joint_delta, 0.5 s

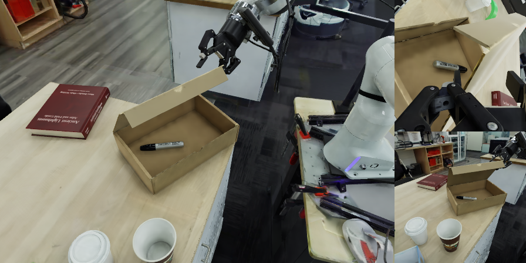R joints 3 -12 -28 -144 65 117 -5, 486 -13 219, 42 75 -51, 67 12 73, 60. Camera 404 617 640, 12 -68 -73, -98 -17 0

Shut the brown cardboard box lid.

R517487504423488518290501
